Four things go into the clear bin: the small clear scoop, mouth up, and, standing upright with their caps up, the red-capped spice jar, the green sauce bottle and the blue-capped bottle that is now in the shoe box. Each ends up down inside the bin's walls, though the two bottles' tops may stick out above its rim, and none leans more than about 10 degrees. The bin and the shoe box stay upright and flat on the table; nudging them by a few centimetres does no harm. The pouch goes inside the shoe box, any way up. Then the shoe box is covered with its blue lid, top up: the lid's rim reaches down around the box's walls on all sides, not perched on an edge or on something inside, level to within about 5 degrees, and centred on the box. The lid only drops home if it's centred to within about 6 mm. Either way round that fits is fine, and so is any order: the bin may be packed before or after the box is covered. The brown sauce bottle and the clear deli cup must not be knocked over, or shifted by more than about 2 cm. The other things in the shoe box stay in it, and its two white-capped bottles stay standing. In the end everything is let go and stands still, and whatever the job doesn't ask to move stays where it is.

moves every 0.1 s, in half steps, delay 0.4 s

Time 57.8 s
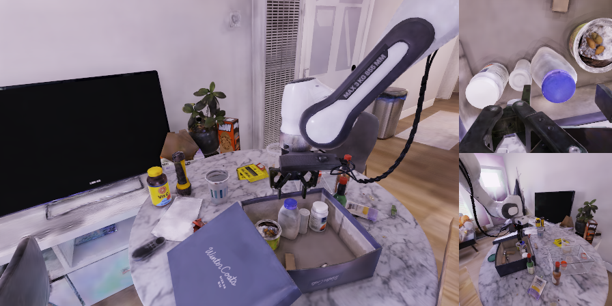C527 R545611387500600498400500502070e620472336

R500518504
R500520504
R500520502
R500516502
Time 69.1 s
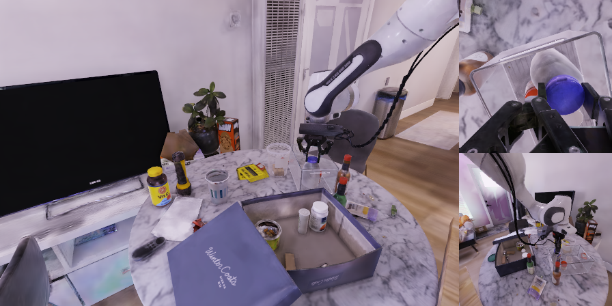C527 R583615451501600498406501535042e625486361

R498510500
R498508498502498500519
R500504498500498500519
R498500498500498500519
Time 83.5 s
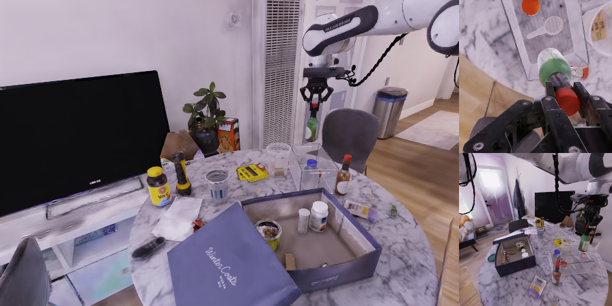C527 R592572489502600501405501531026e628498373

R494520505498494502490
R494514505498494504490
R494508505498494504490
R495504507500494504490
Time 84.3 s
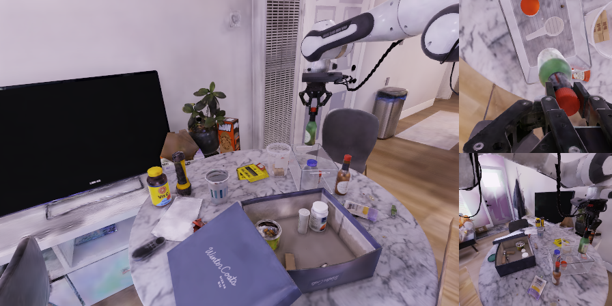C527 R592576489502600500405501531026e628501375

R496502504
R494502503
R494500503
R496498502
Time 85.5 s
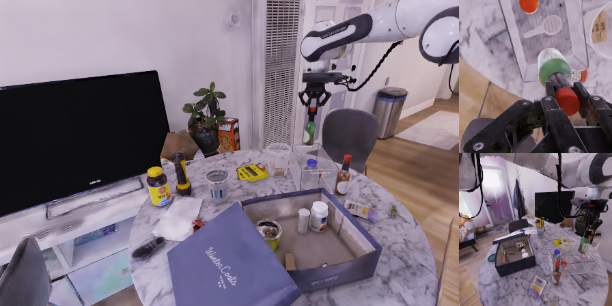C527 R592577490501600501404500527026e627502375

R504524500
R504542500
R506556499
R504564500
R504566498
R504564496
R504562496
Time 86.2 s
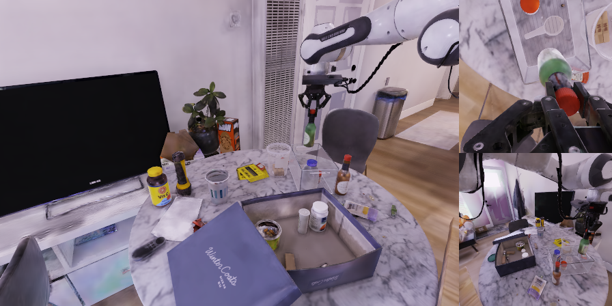C527 R592580490501600500404501527026e627503376

R501560494
R501560494
R501560494
R501558494
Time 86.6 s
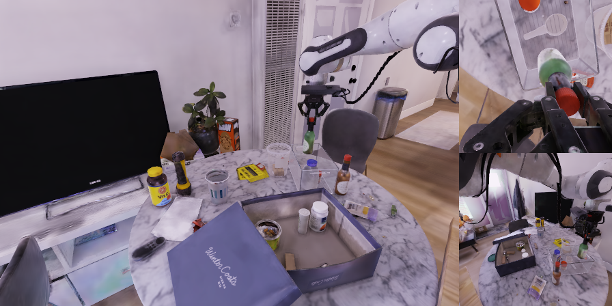C527 R592590491501600500404501528026e627505377

R501542492
R501536492
R499530492
R499528492
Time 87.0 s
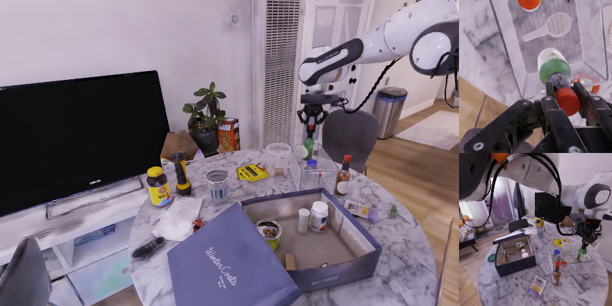C527 R592599491501600500404501528026e626508378

R499520492
R499518492
R499518492
R499520492
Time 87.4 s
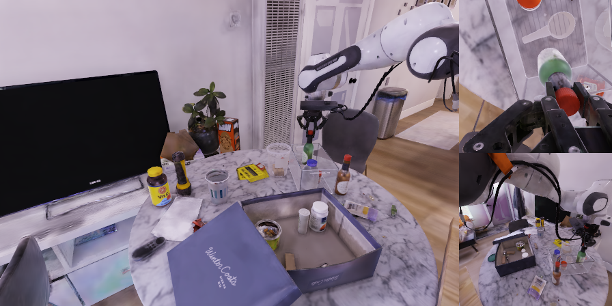C527 R592605491501600500404501528026e626510379

R499516492
R499518492
R499518492
R499514492
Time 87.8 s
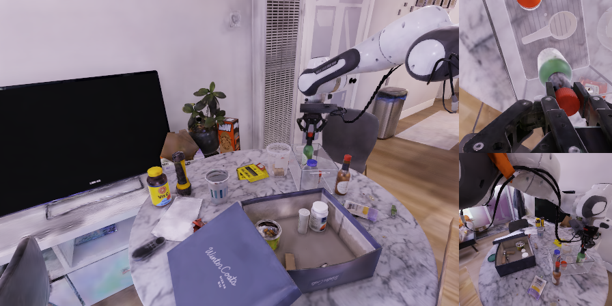C527 R592607491501600500404501528026e626511379

R499508492
R499504492
R497502492
R497502492
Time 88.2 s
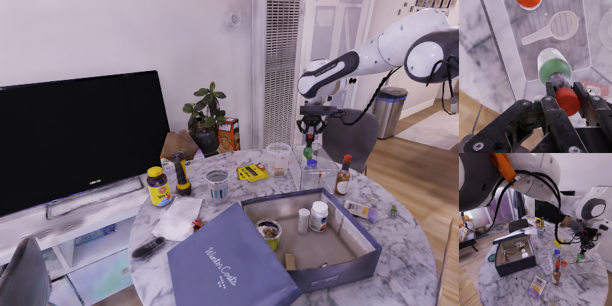C527 R592610491501600500404501528026e626512380

R499502492
R499502492500500502521
R501498492498500500521
R501494492498500500521
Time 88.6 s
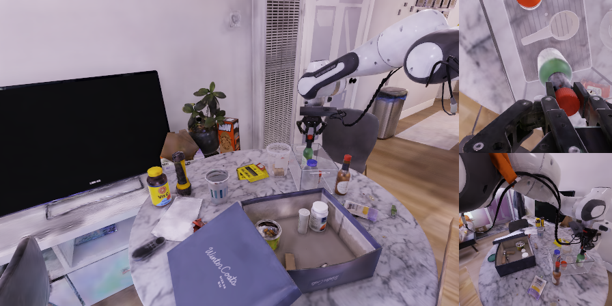C527 R592610491501600500404501528026e626512380

R501494492498500500514
R503498492498500500505
R503504492
R503506494
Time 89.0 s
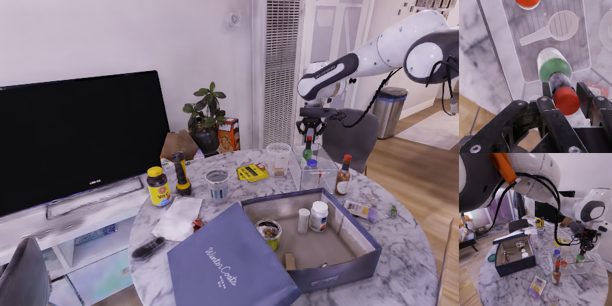C527 R592611491500600501404500528037e626512380

R502506496
hold
hold
hold
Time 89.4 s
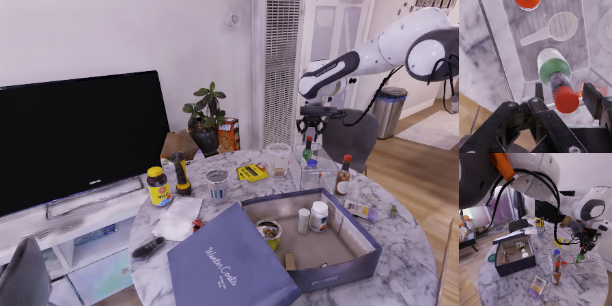C527 R592610490500600500404500528047e626511379

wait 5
R500486502
R500474502
R504446485500494500540
R510426467500486500540
R521436435498476498539
R530456408496468498530
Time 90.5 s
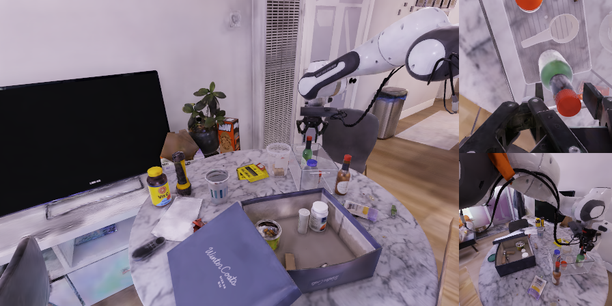C527 R592610490500600500404500528047e626510379

R531478400496468498521
R531490396500466498513
R531496394500462498505
R531496400502464498500
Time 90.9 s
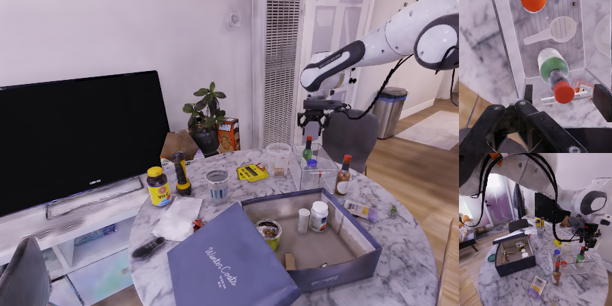C527 R593601488499600501402499520070e627503376

R533492400502462498500
R535488400504462498500
R534488408504464500500
R534486408506462499500
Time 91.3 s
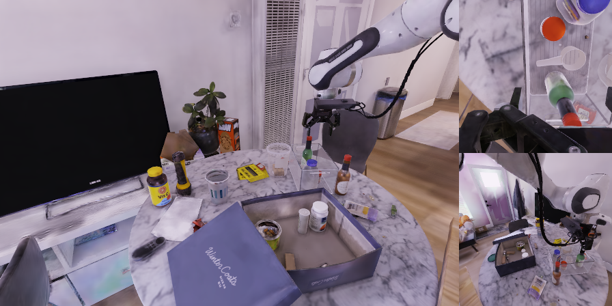C527 R597600476499600499400499505088e629492369

R534486406506460499500
R533486414506462497500
R533484412506462497500
R533484414506460497500
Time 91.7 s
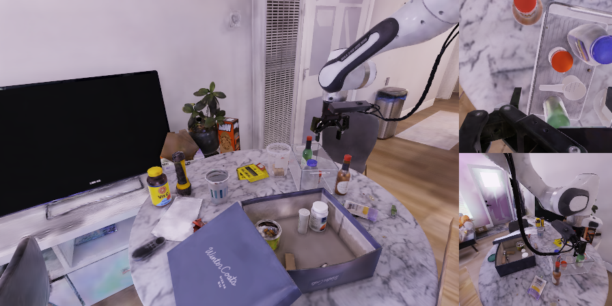C527 R600600462499600498401499487088e633482360

R530484420506462499500
R532482420506462499500
R532482420506462499500
R530482426508464499500
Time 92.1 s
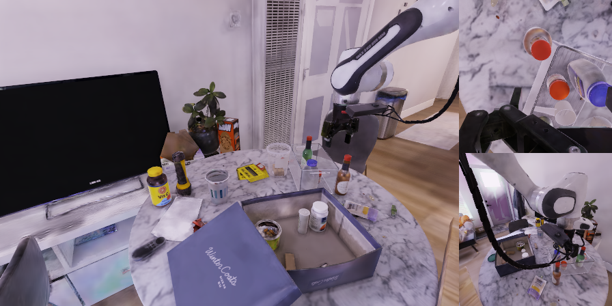C527 R605599447499600498406498467088e637473350

R530484424508462499500
R530486422508460499500
R526488429508464499500
R525504433508466499500
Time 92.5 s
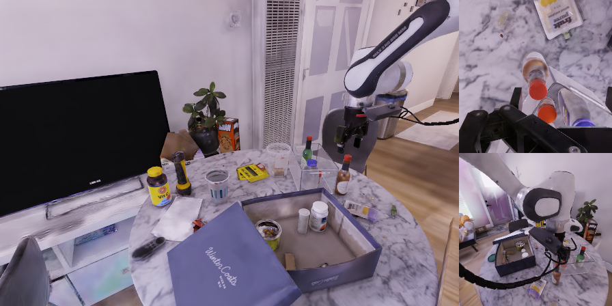C527 R610598433499600497414498450088e640468340

R525518435508466501500
R520524447506470501500
R516542460506474501500
R509556475506480501500
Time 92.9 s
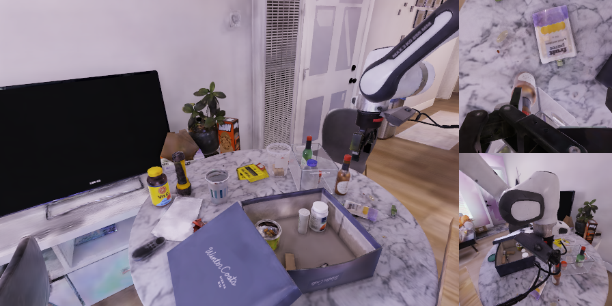C527 R614598420500600497424498434088e642464330

R503550492506486501500
R498562504506490501500
R494570517504494502500
R490568523504496502500
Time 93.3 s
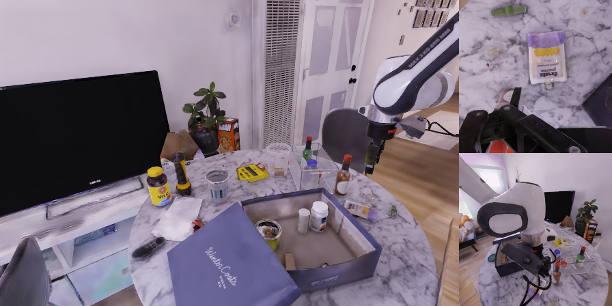C527 R618604409500600498435498424088e644463325

R489568527
R487562532
R487556532
R487546532
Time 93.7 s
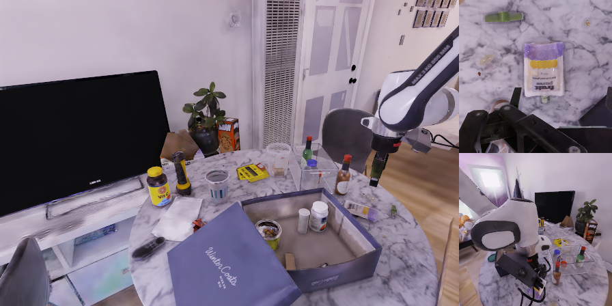C527 R619612405500600499438499421088e643463328

R486538534
R486530536
R484526538
R484524538
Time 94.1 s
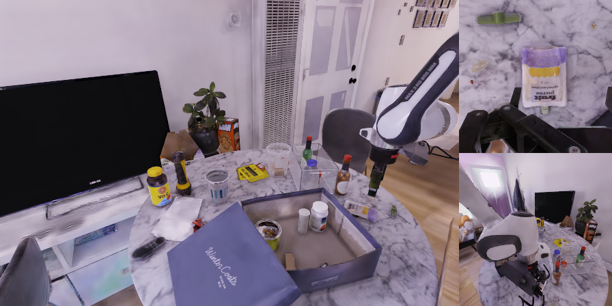C527 R620622404500600499438499421088e641466337

R484524538
R486524536
R486522536
R486516536
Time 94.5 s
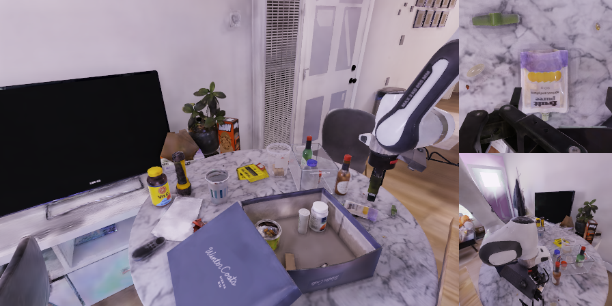C527 R620626404500600499438499421088e639468341

R486512536
R486508538
R486506538
R486506536
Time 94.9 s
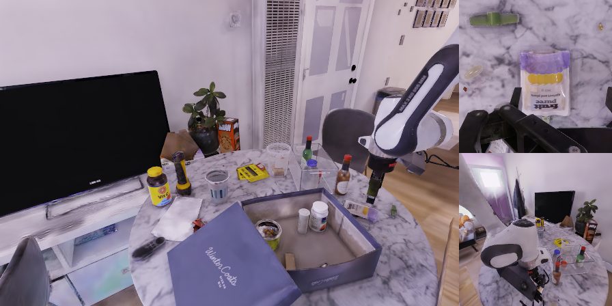C527 R620628404500600499438499421088e639469343

R486506536
R487506530
R492506521
R497504510
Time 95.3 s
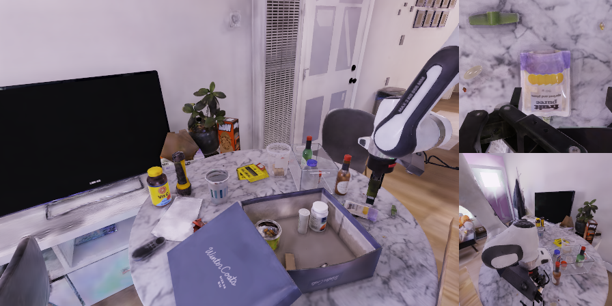C527 R620629405500600499438499421088e639470344

hold
hold
R500496496
R500496496
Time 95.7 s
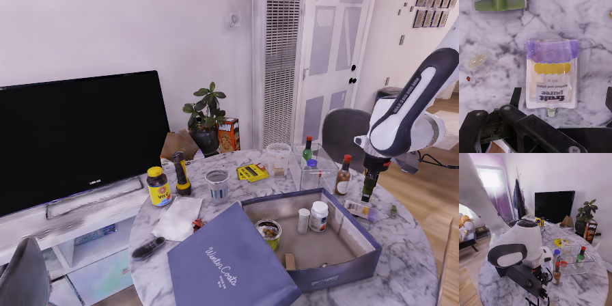C527 R618630408500600500439500420088e638471346

R500496496
R500496496
R500496496
R500496496
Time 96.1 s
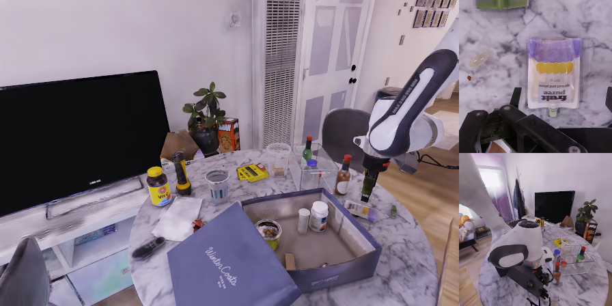C527 R618630409500600500440500420088e638472347

R500496496
R502496496
R502508496
R502518496
R502542496
R502562496
R502560498
R502564500
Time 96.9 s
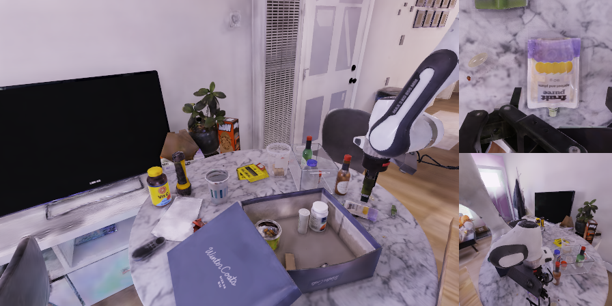C527 R618630409500600500439500421088e638472348

R501560506
R499550510
R499546512
R501544512
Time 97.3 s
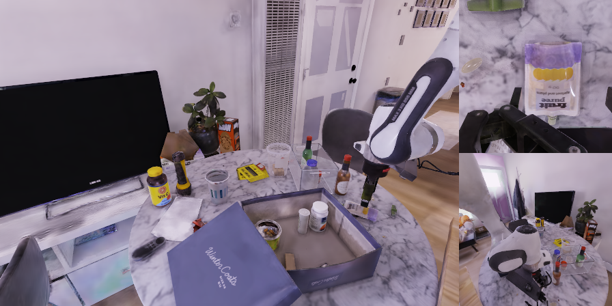C527 R618635407499600501439500421088e637474351

R501540512
R501534512
R501532512
R503532512
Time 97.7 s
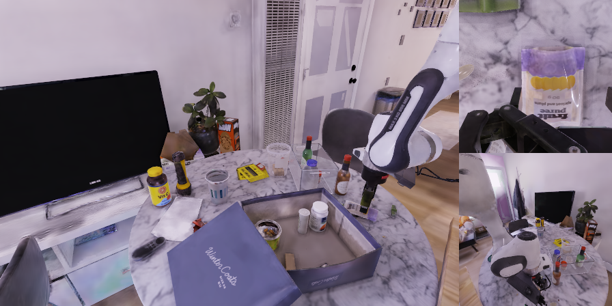C527 R618641407499600501439500421088e636478356

R503530510
R503530510
R503530510
R503526510
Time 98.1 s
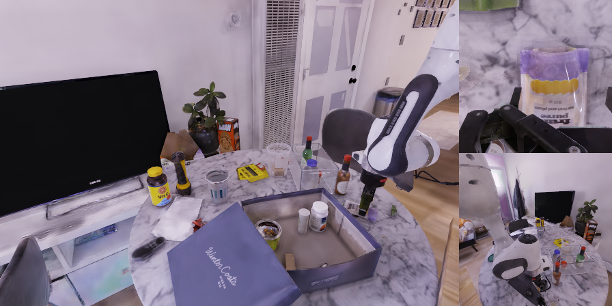C527 R618644407499600500439500421088e635480359

R505522510
R505518510
R505516510
R505514510
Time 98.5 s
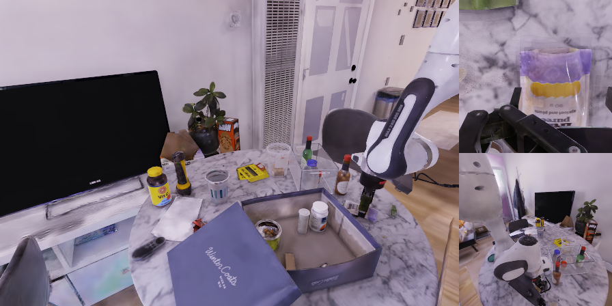C527 R618646407499600500439500421088e635481360

R505514510
R503514508
R500510504
R498506502500500498460
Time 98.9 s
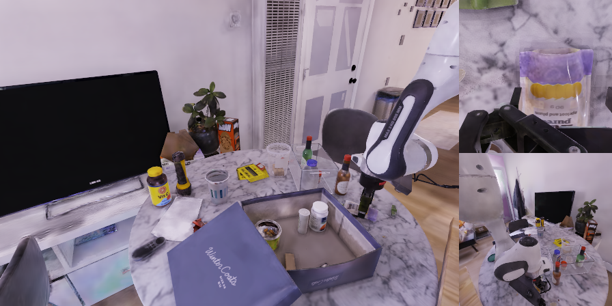C527 R618647407499600500439500421088e634482361

R498502500500500498460
R500498500500500500460
R500498500500500500460
R502498498500502500460
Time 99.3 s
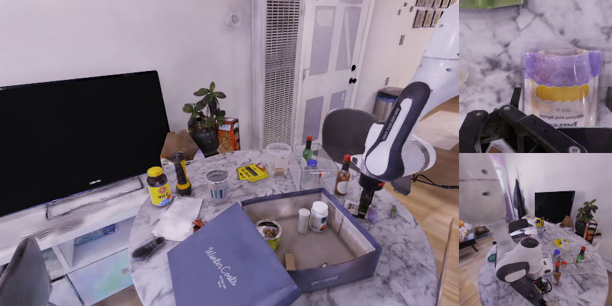C527 R618648408500600500439500421087e634483362

R502500496498500500460
R501500494498500500460
R501500494498500500460
R501500494
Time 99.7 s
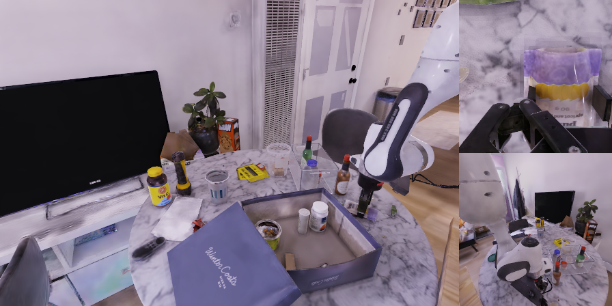C527 R618648409500600501439501421060e633484362

R502500496
R502500496
R502500496
R502500496
R502500496
R502500496
R502500496
R502500496
R502500496
R502500496
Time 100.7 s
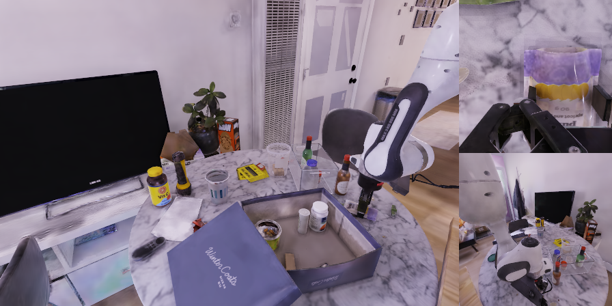C527 R618648409500600501439501421060e633484362

R502500496
R502500496
hold
hold
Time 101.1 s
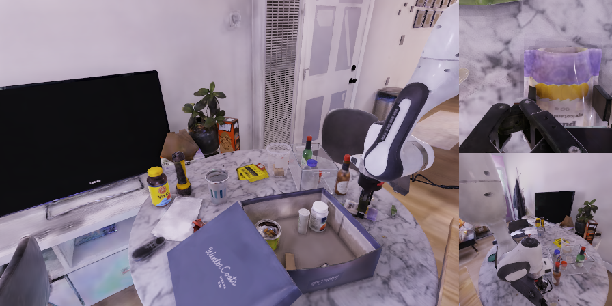C527 R618648409500600501439500421060e633484363

hold
R500486498
R500472498
R500434500
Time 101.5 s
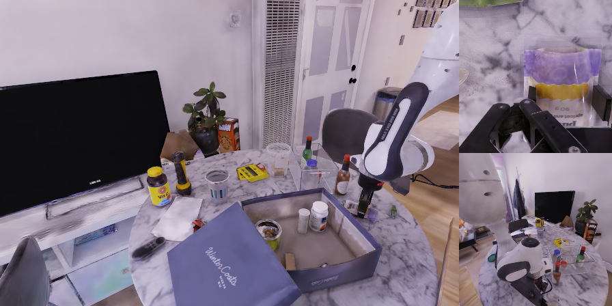C527 R618648409500600500439500421060e633484362

R498394504
R493352507506496501490
R486324504508492503490
R488356499508492503490
R470368481508480503490
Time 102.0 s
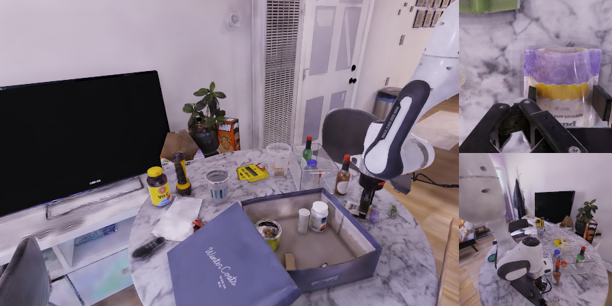C527 R618647407501600497439498421060e634481360

R452382465508468503490
R435402455508456503490
R424416452508452503490
R440438464509462505490
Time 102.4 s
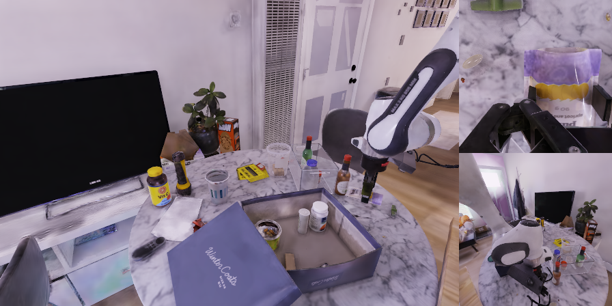C527 R617628407501600497442498419060e638471345

R436450465507462505490
R432456465507458505490
R443464476507466505490
R434462471507462505490
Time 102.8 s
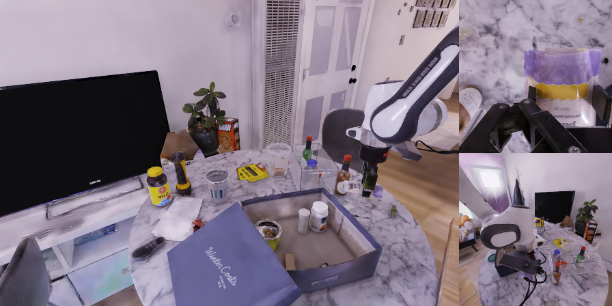C527 R609617400502600497459498409060e639465332

R428462466507458505490
R439464476507466505490
R432462471507464507490
R426460466507458507490
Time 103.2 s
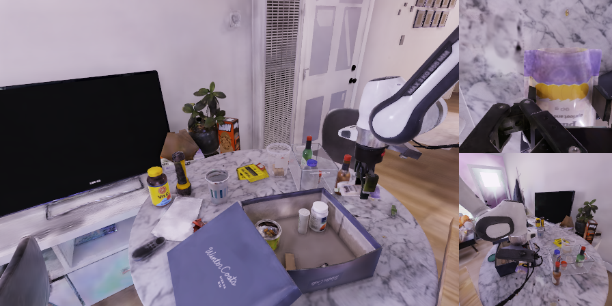C527 R601614393502600497477498403060e639463326

R439464474507466507490
R430460469505464508490
R426460466505458508490
R437462475505466508490
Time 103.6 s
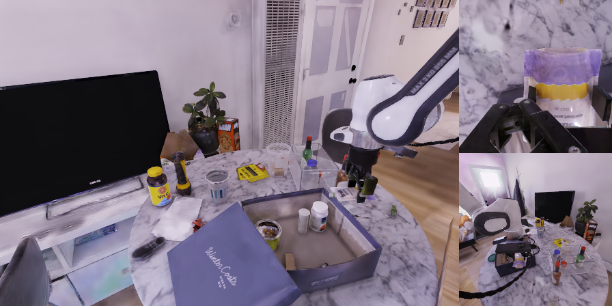C527 R594612387503600498497498400060e639463322

R427460472505464508490
R420458468505458508490
R429462478505466508490
R421460472505464510490
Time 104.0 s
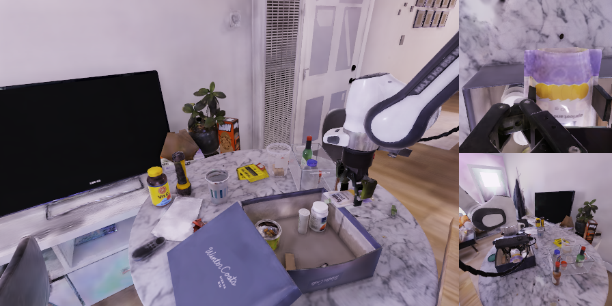C527 R586610381503600498516497401060e638462319

R414458467505458510490
R427462476503466508490
R418472471503464508490
R416482471503462508490
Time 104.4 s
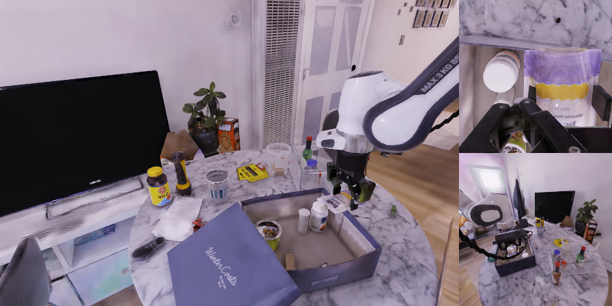C527 R579607375503600498534497406060e638462316

R425486476503466508490
R434508483503474508490
R445522494503482508490
R450530503503486508490
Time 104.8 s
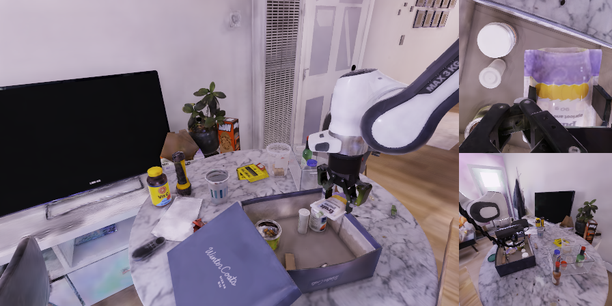C527 R571605369503600499551497414060e637462315

R451532507503488510490
R449526510503490510490
R451518511503492510490
R453512513505494510490
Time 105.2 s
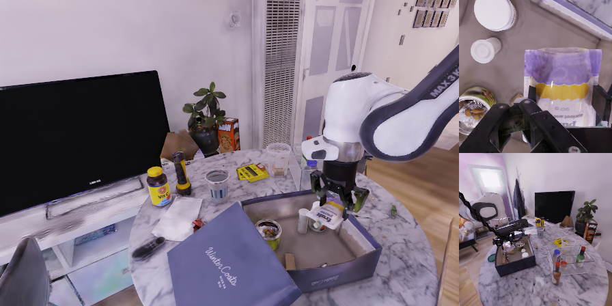C527 R567607364504600499561497421060e635462316

R455510513505496511490
R457510515505498511490
R457510515505498511490
R460508516505500510490
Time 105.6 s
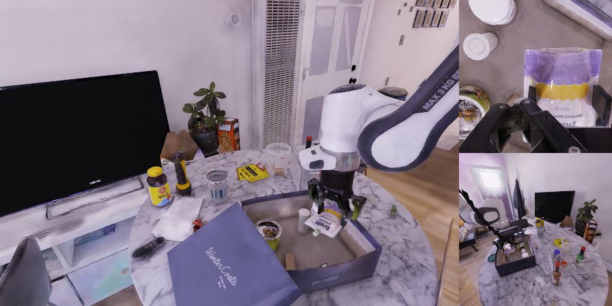C527 R566612363504600498564495424060e632464320

R462504516507500509490
R462498518507502509490
R462494518507502509490
R462492518507504511490
